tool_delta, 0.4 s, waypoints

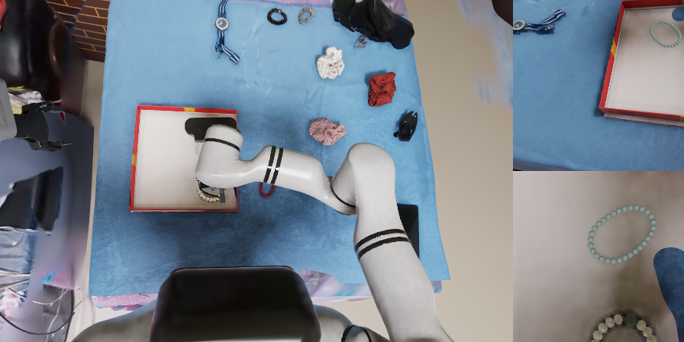R 4 800 131, 0 100 0, 100 0 9, 23. L -328 689 231, 40 86 32, 21 25 -94, 63. Camera 861, 12 97 21, 99 -12 0

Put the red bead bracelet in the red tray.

R503568493499500521517 L500500500500500500501
